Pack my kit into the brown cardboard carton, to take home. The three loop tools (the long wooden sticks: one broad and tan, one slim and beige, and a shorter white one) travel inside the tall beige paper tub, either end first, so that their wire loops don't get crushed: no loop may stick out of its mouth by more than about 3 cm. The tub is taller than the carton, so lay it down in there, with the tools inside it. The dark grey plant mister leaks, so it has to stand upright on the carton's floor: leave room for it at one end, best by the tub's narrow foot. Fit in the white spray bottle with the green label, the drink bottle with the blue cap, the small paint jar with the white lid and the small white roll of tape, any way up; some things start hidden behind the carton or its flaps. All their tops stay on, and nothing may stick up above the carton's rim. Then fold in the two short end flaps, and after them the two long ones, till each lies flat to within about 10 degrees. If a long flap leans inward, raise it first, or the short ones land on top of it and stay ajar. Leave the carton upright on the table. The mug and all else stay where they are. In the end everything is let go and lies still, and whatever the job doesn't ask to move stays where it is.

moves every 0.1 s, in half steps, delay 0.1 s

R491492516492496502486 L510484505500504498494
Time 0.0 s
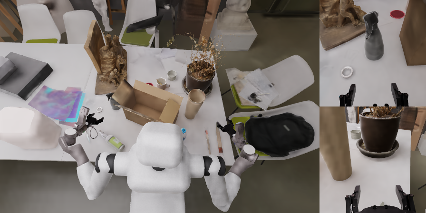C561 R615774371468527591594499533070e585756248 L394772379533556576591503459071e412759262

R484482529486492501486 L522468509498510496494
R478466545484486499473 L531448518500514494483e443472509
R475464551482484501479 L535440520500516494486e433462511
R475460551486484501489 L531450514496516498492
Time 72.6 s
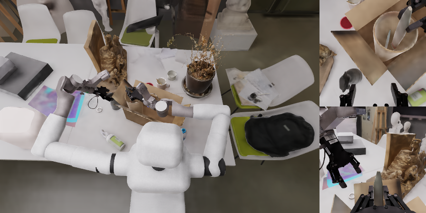C561 R453718399420513559558494581018e585704347 L423732397549583527547501412070e372695301

R502534498500492500490
R506540502500494498490
R502528500
R502524502500496500490
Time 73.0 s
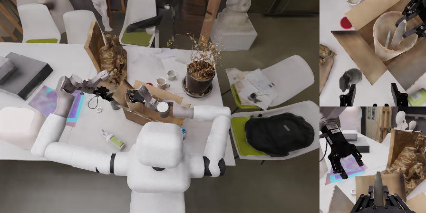C561 R453724398417513555554494584018e586706346 L423732397549583527547501412070e372695301

R502520500
R504520502500498500490e504518494
R500518498500496500490e504518494
R502518500
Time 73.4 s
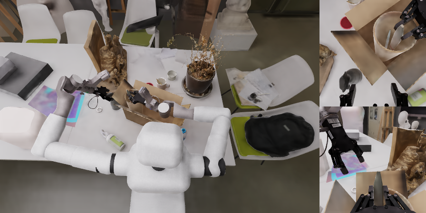C561 R453727398416513552552494585018e587708346 L423732397549583527547501412070e372695301

R502518502498496500490
R502514500
R502510502
R500504500
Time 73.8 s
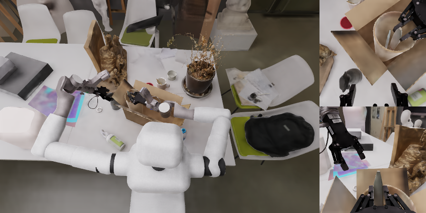C561 R454730398415513550550494586018e587709345 L423732397549583527547501412070e372695301

hold
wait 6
R498506502496500496509
R498512502491500489500
R494514504485500481500
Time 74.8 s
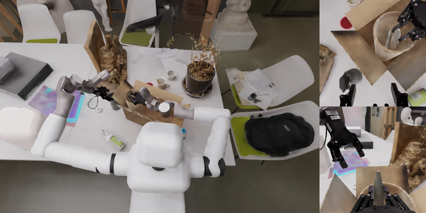C561 R454732398415517550550495586019e587709345 L423732397549583527547501412070e372695301

R492512506483500477500
R490510505483500477500
R490512505483500477500
R492514506487500483500
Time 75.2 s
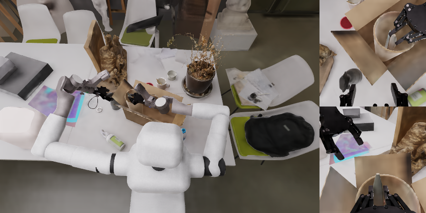C561 R453737399420538546550499587019e584704347 L423732397549583527547501412070e372695301

R494514504492500492500
R498510502496500496514e494510502
R498502500500500498508e498510500
hold
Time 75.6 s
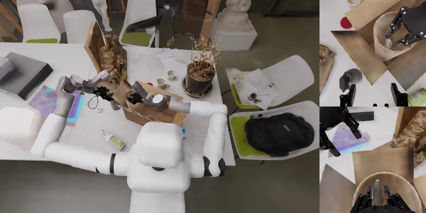C561 R452740400423545545550500587026e581703349 L423732397549583527547501412070e372695301

hold
hold
hold
R498478498
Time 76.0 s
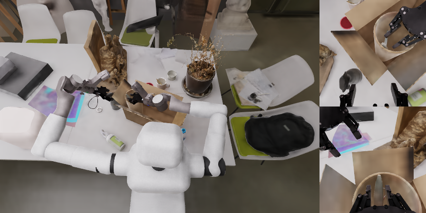C561 R452740400423545545550500586028e581703349 L423732397549583527547501412070e372695301

R498458498
R509452512494496492500
R521462525487492481500
R528488543485494475500
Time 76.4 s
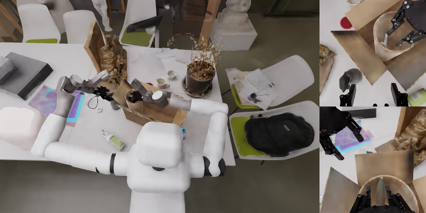C561 R453735400424552540548502588028e580698349 L423732397549583527547501412070e372695301

R530516544485492471500
R526516533484492467500
R521494527484494467500e442452507
R519466529484496469500e430438502
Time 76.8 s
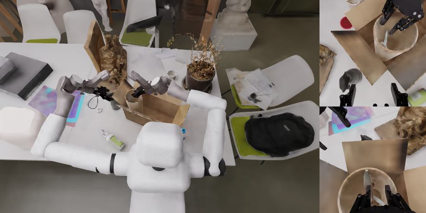C561 R459737406436572527542504591028e572688350 L423732397549583527547501412070e372695301

R522454533484500469500
R516470531493502480500
R505494518500502494500
R506514506498500496500
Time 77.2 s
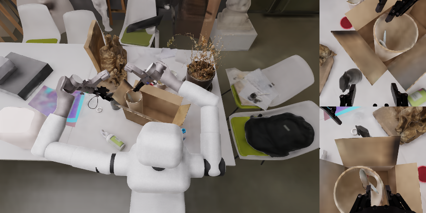C561 R462732410449584518542505591028e560678350 L423732397549583527547501412070e372695301

R504514504e490486495
R504512504e490484495
R508510506500500496500
R504506504
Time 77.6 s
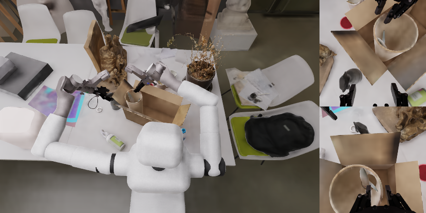C561 R463735411450585517541506591028e559676350 L423732397549583527547501412070e372695301

hold
hold
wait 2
R502508500
R502516500
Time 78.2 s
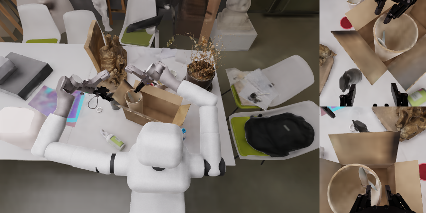C561 R463736411451586517541506591028e558676350 L423732397549583527547501412070e372695301

R502520500
R504518500
R504516500
R502516500
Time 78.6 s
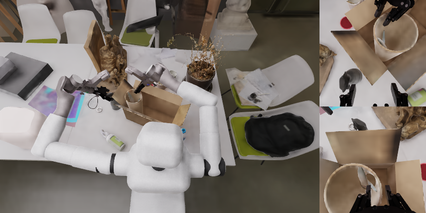C561 R463739411451586517541505591028e558678350 L423732397549583527547501412070e372695301

R502518500
R502514500
R504508502500500500484e498492498
R504504506500500500484e496490498
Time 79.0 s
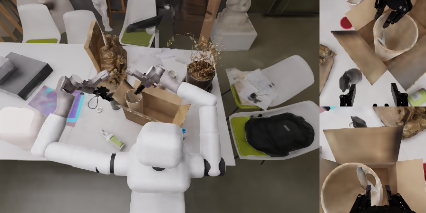C561 R463741411451585517541506591024e558679350 L423732397549583527547501412070e372695301

R504500504500500498479
R500498502500500500486
hold
hold
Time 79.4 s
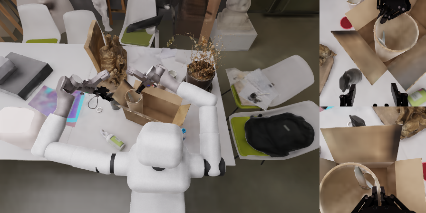C561 R464742412451586517541506591005e558678350 L423732397549583527547501412070e372695301

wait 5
R518498491500500500507
R535498482
R553498475
R564498469500498498500
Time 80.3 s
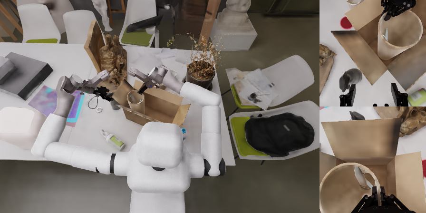C561 R469742410451586517541506591005e564677349 L423732397549583527547501412070e372695301

R545498478
R545504478498498496500
R558508471496496494500
R547508478496498494500
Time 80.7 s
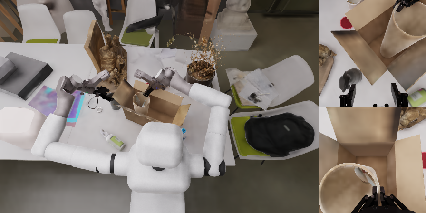C561 R479741405452586516540505592004e574675347 L423732397549583527547501412070e372695301

R547514476496496492500
R558520469497494488500e531476482
R547518476497498490500e521476485
R545522474497496490500
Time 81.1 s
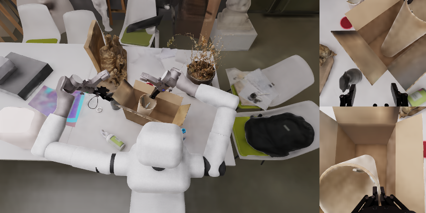C561 R489743401457589514538504592004e581672344 L423732397549583527547501412070e372695301

R556528467497494488500
R545526474496498492500
R545530474496496492500
R556538469497494488500
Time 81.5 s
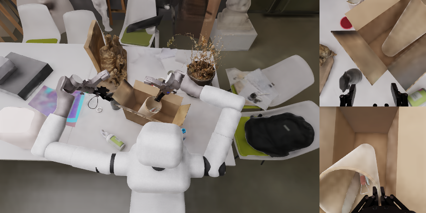C561 R497746397461591512536503593004e586670341 L423732397549583527547501412070e372695301

R543532474497496490500
R539534474500496492500
R550544469502494492500e529496481
R539538474498496494500e519494485
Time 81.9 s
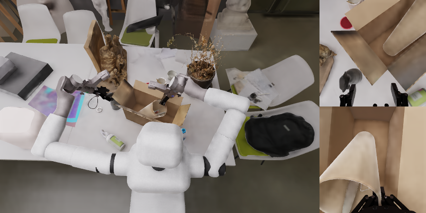C561 R506751392466593511532500595004e591669339 L423732397549583527547501412070e372695301

R539540478500496494500
R543548474504494494500
R535544476500498494500
R527548477502498492500
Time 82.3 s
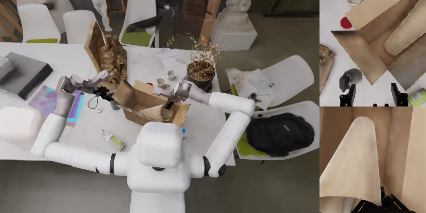C561 R514758389469594513530497595004e596669336 L423732397549583527547501412070e372695301

R533568476505496488500
R530568469499496490500
R500500500500500500500
R500500500500500500500
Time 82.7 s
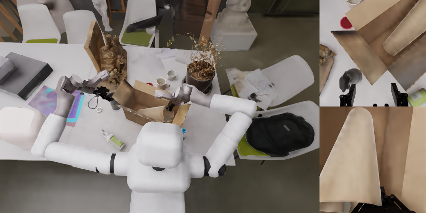C561 R517762389471594517529492595005e598670335 L423732397549583527547501412070e372695301

R497492514508498500500
R504512496
R502506496
R500504496
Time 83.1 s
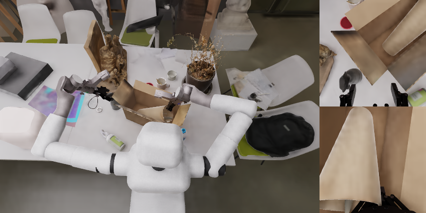C561 R517761390471594519528490595005e598670335 L423732397549583527547501412070e372695301

R500504496
R500504496
R500504496
hold
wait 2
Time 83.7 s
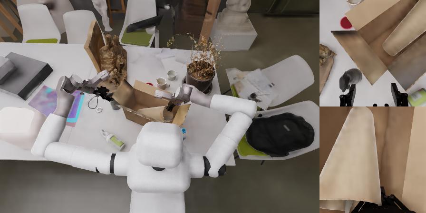C561 R517762390471594518528490595005e598671335 L423732397549583527547501412070e372695301

hold
R496498500502500500490
R492494502504498500495
R490490501506496500496
R486490503506496500496
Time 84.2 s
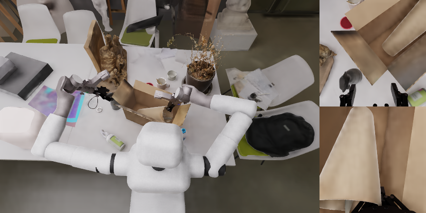C561 R516762390471594519528489595005e598671335 L423732397549583527547501412070e372695301

R484490505506496500496
R482492505506494500496
R486494503504496502496
R486494503504498500496
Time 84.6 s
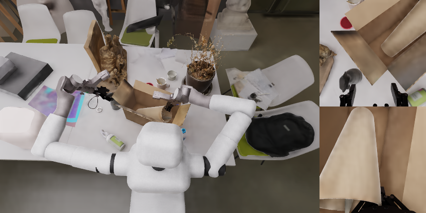C561 R514761390470593522525486596005e597670335 L423732397549583527547501412070e372695301

R486496505506496500496
R482498503506494500496
R488498501
R488498501
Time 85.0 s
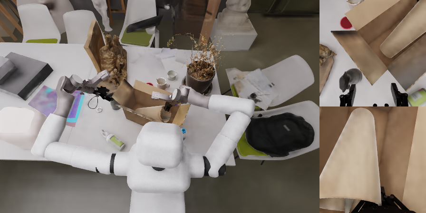C561 R512761391470592524523483596005e596670336 L423732397549583527547501412070e372695301

R484498503504498500496
R482500503506496500496
R488500501
R490502501
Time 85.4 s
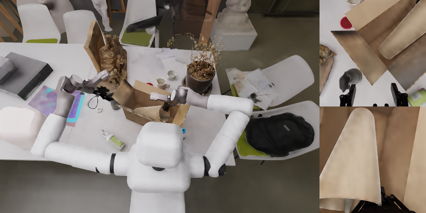C561 R510761391470592526522480596005e595671337 L423732397549583527547501412070e372695301

R486502503504496500496
R486504503
R488506503504496500496
R500500500500500500496
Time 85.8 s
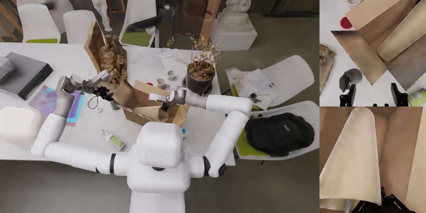C561 R508762391469591527520479596005e594671338 L423732397549583527547501412070e372695301

R500500500500500500496
hold
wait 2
R502502500502500500507
R508504498
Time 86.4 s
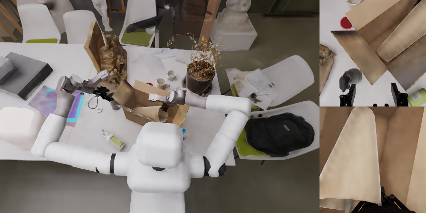C561 R508762391469591527520478596005e594671338 L423732397549583527547501412070e372695301

R512508495498500498500
R510506497
R510506497
R510506497
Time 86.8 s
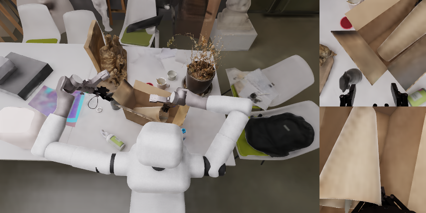C561 R509763391469591527519478596005e595672338 L423732397549583527547501412070e372695301

R512508497500502498500
R510506499
R512508497
R514508495500502498500
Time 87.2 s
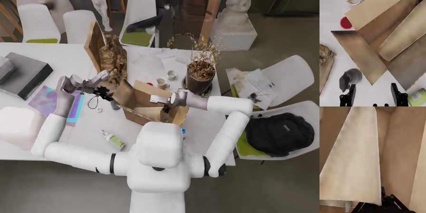C561 R511764390470591527520478596005e596672337 L423732397549583527547501412070e372695301

R512510495500502496500
R510508497
R510510497
R512510495498502496500
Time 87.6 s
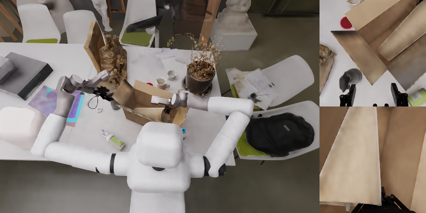C561 R512766389472592528520477595005e596672337 L423732397549583527547501412070e372695301

R514512493
R510510495
R510510495500502498500
R512512495498502496500
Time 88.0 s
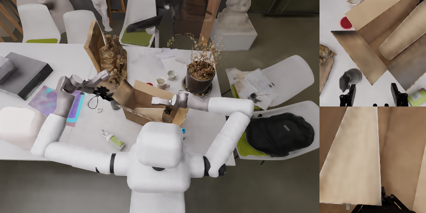C561 R514767389473592528520477595005e597672337 L423732397549583527547501412070e372695301

R514516493
R514514493
R516516493498502496500
R516516493498504496500
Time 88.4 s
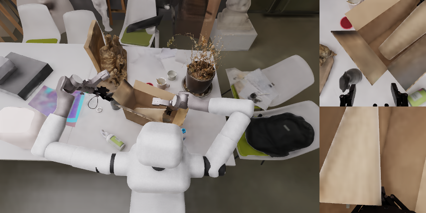C561 R515768388474592528521477595006e597673336 L423732397549583527547501412070e372695301

R516518493496504494500
R512514495
R512514495e506512500
R514516493496502496500e506514500
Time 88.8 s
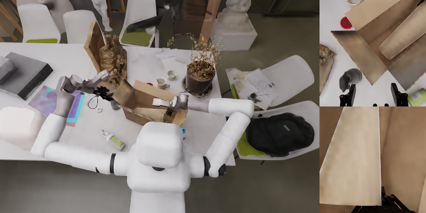C561 R517770388476593528522477595006e598673336 L423732397549583527547501412070e372695301

R514518491496504496500
R510512495
R510514493496502498500
R512514493
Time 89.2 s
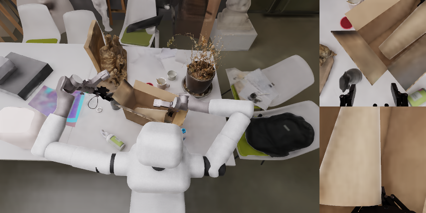C561 R519772387478594527523478595006e599675337 L423732397549583527547501412070e372695301

R514516491496502498500
R514516493
R514516493496502496507
R514516493496504496500
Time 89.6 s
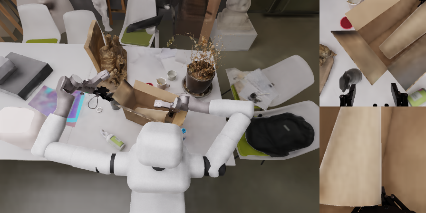C561 R520774386478594526523479595006e599676336 L423732397549583527547501412070e372695301

R514518493496504498500
R510512497
R508514496496502498500
R508516496
